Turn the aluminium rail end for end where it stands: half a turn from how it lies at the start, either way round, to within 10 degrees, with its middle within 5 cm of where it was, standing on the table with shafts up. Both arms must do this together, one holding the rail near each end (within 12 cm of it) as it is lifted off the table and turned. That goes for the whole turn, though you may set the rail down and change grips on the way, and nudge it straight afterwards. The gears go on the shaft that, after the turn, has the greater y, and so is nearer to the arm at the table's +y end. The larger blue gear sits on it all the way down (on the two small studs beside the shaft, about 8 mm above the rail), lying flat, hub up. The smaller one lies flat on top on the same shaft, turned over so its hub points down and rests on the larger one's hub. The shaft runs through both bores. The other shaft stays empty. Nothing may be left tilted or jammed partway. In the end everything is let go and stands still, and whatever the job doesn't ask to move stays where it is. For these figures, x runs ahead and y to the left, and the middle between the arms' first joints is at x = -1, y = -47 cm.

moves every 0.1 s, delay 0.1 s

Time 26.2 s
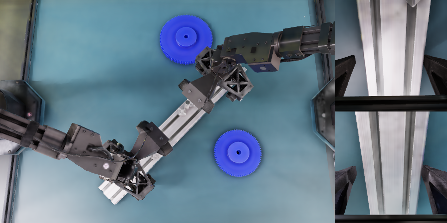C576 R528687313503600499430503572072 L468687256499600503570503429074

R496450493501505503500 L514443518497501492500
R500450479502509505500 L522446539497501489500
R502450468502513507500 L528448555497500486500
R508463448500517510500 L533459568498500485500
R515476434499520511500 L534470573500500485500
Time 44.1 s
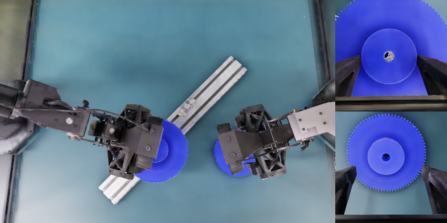C576 R538673268476597493476501597073 L486666267555583488477501403060

L505501505
L504500504
L503500504
L503500504
L502500504
L501501502
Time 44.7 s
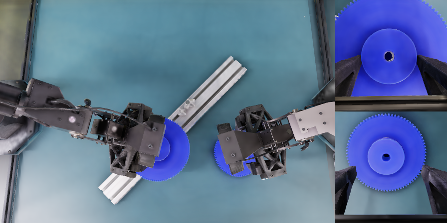C576 R538673268476597493476501597073 L487667268555583488478501403060

hold
hold
hold
hold
hold
L499501500
hold
L499500500
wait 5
L498501501
L498501501
L498502501
L498502500
hold
hold
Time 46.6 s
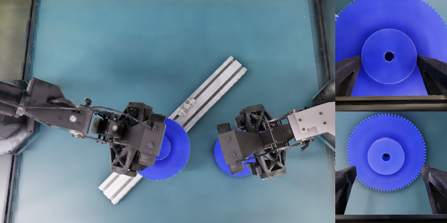C576 R538673268477597493476501597073 L487667268555583488478501403060

L498501501
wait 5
L501499500
L501498499
L501499500
hold
L502498499
L502499500
L502499500
hold
L502499499
hold
hold
hold
L502500499
hold
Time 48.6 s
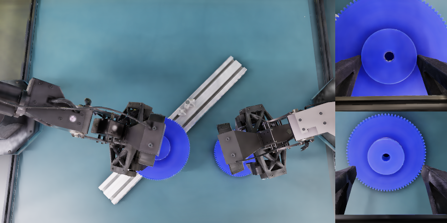C576 R538673268476597493476501597073 L487667268555583488478501403060

hold
L499503500
L500502500
hold
hold
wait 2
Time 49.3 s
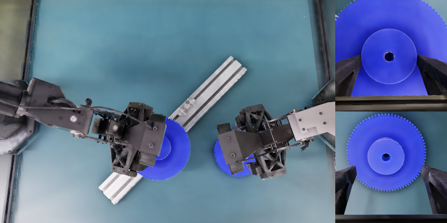C576 R538673268476597493476501597073 L487667268555583488478501403060

hold
hold
L500500500
L499500500
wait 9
L498501500
L498501501
hold
hold
hold
hold
L500500500
L500501500
L501501500
L500503500
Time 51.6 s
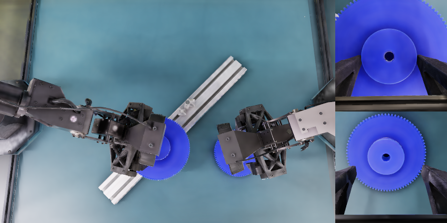C576 R538673268476597493476501597073 L487668268555583488478501403060

L500504500
L500505500
L500506500500500502490
L500507500
L500507501
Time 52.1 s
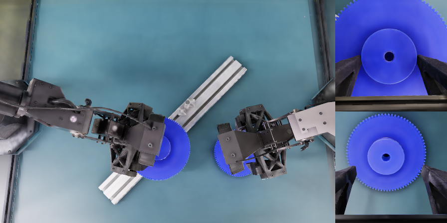C576 R538673268476597493476501597073 L487668268555582488478501402060

L500505501
L500505500
L500505501
L500505501
L500504500
hold
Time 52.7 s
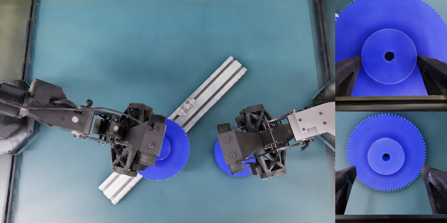C576 R538673268477597493476501597073 L487669268555583488478501403060

hold
hold
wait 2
R500506500 L500500500
R501512499 L500501500500500499490
R502525498501499499500 L499503501
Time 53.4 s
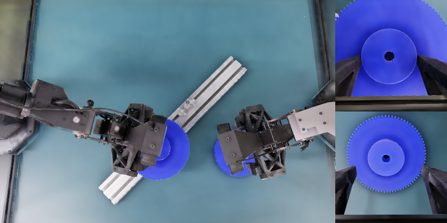C576 R537673268475597493476501597073 L487670268554583488478501403060

R505537497 L498504500
R504537498 L498507501
R504532499 L497509500500500499490
R504522500 L498510500
R505515500 L498509501
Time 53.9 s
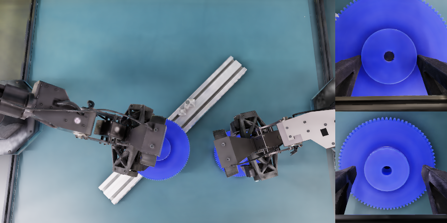C576 R537684267475597493475501597073 L487672268555583488478501403060

R505509500 L498510501
R506507500 L498510501
R505505500 L498510501
R505505501 L497510501
R505504500 L497510501
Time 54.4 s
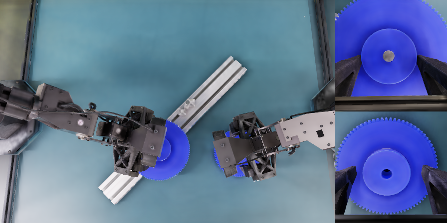C576 R537686267475597493475501597073 L487675268555583488478501403060

R505505501 L498509501
R503503500 L498509501
R503502500 L498508501
R502501500 L498507501
L498506501
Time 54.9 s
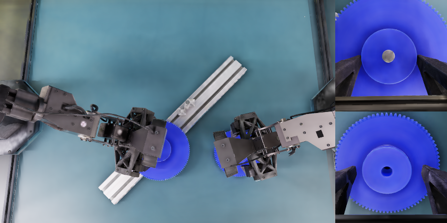C576 R538687267477597493475501597073 L487678268555583488477501403060

L498504501
L498504501
L497504501
L498504501
L498504501
L498504501
L498504501
L498503501
L498504501
L498504501
L498504501
L497504501
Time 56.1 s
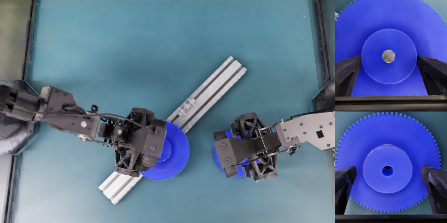C576 R538687267477597493475501597073 L487679268556582488478501403060

L497504501
L498504501
R500500500500499500467 L498504501500500500515
R500500500500499500467 L498504502500500501515
R500500500500500500479 L497504501500500501512
R500500501500500500486 L496503499
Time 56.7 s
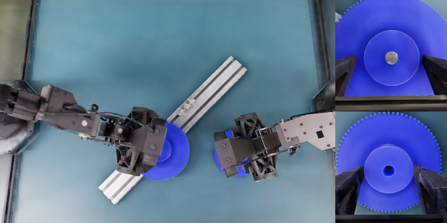C576 R538687267477597493475501597055 L488679269557582488478501402073

R500500501500500500486 L495503498
R500500501500500500486 L496503499
L496502499
L495498499
L496491499
L496478499500500502500
L498464498499499500500
L500459498490489501477
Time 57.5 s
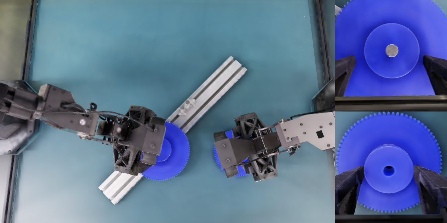C576 R538687267477597493475501597055 L486677269553584489479500402074

L501461498482479502477
L498469499472467506486
L498474501466460508500
L496478502462457512500
L497479502461457514500
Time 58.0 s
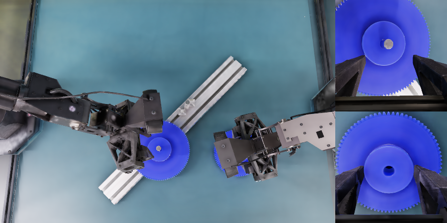C576 R538687267477597493475501597055 L483668269550585481522467408051

R500494500 L497477501460458515500
R500489501 L497477500460459516500
R500471500 L497477500460461516500
R495455499 L497478500461463516500
R484444498499501504490 L495479500459463518500
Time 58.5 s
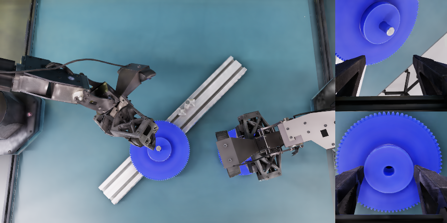C576 R540684268480598494475501597055 L481662270544581462579445473051

R476441498499502504490 L492481499457463520500
R463442499499504504490 L491482499456465521500
R452442499499505504490 L492483499457467521500
R442439499499507504490 L492482499456469521500
R438440500499508503490 L492482499455469521500
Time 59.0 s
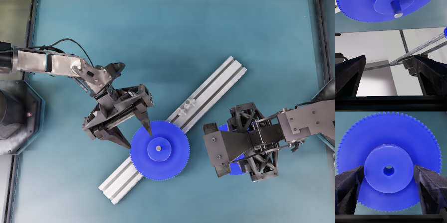C576 R529663267479598495477500597055 L479657271547565440586482548051

R439446500499507502490 L492482499453470521500
R441451501499506503490 L493481499452471521500
R442463501499504503490 L493482499451473522500
R442473500499503503490 L492482500450474521500
R443481501499502503490 L492482500448475521500
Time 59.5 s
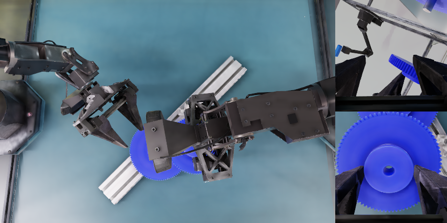C576 R505647268479598496485501599055 L476652272559538429550553569051

R444486501499501504490 L492483502447475521500
R457486500499501504490 L492482502447478519500
R470485500499501505490 L492484503448479518500
R483484499499500504490 L493487503460485513500
R490484499499500504490 L494491501472490509500
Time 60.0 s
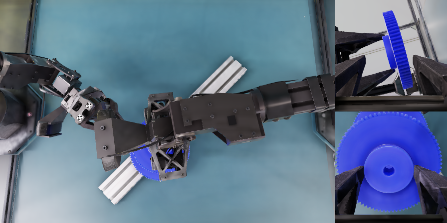C576 R489647268480598497486500599055 L473647274576508436506598519051

R494485500499500504490 L496493498485496503500
R494484500499501505490 L497494496492499500500
R494484500499501505490 L498494496495500499500
R494484500499501505490 L498496496496501499500
R496485499499500504490 L498496496497501499500
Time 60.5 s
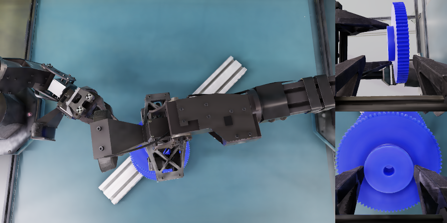C576 R487646268479598496485500599055 L472646275581502441500600504051

R498489500 L498497495497501499500
R498491500 L498498497
R499492500 L499499498
R500493500
R500495500
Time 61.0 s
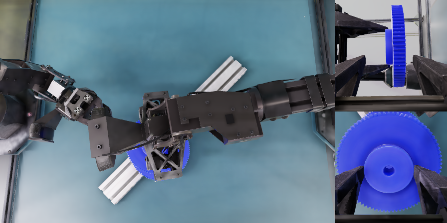C576 R486644268477597496485501599055 L472645274580500440501600501051

R500498500
hold
hold
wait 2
L503500501
L506502502
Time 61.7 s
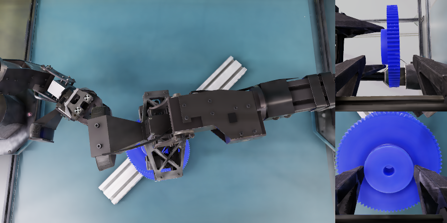C576 R486643268476597496485501599055 L472645274580500440501600501051

L514502505
L520501507
L519500507
L514499505
L508498504
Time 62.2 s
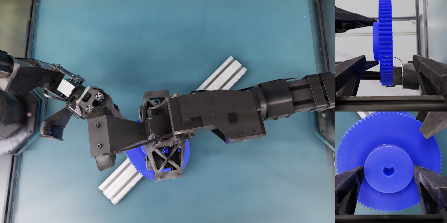C576 R486643268476597496485501599055 L477647275580501440499600500051

L505497503
L504497502500500499460
L503496502500500499460
L503496502500500499463
L502498502501500499482
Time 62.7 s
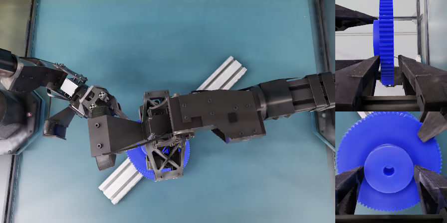C576 R486643268476597496485501599055 L478647275580500440500600499016

L501499501501500500487
L502499502501500500487
L501499502501500499487
L502499502
hold
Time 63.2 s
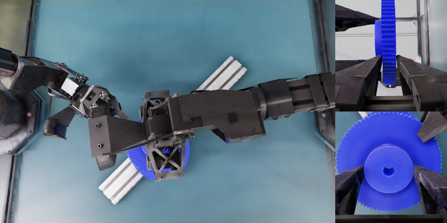C576 R487643268477597496485501599055 L478647275580500439500600500014

hold
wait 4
R499499500500500500516
R499499499500500500516
R499499500500500500512
hold
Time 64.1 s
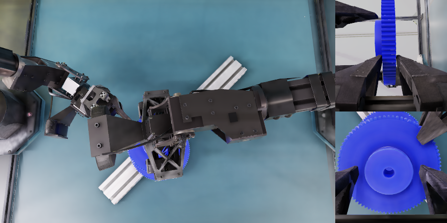C576 R486643268476597496485501599068 L478647276580500439501600501014

R501502500
hold
R501503500
R501496500 L499501500
R500490500 L499503500
R501483499 L499509499501500500490
R500478500499500501500 L498513499503500498490
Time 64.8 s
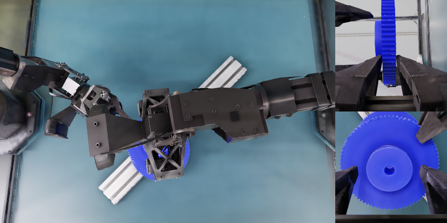C576 R486640268476597496485501599069 L479647276580500440501600501014

R501485499499500502500 L498514499513500491490
R502491500499500503500 L497514499522500485490
R503493500499500504500 L496511499532500478490
R505499500500500504500 L496509499538501474490
R506504500500500503500 L496508498540501473490
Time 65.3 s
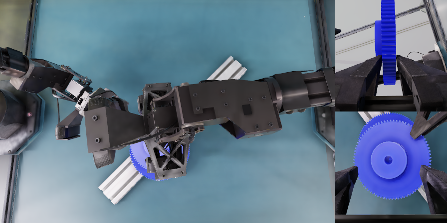C576 R487633268472596495486501599069 L479651276580500440524591532014

R505504499499500503500 L495507498540501473490
R505504499499500503500 L496506498541501472490
R506504499499500503500 L496505499541501472490
R506505499499500504500 L496505499541501472490
R506506499499500503500 L495505498541501472490
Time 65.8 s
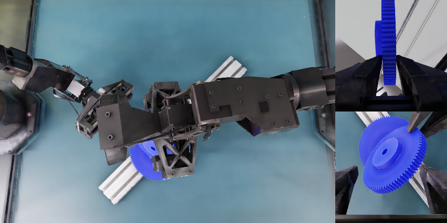C576 R488633269465594494486501599069 L479653276580502441555534576014

R505506499499500503500 L496505498541501472490
R505506499499500503500 L496506497541501471490
R506506499500500503500 L495508497541501472490
R506506499500500503500 L495508498541501472490
R506508498499500503500 L495510498542501472490
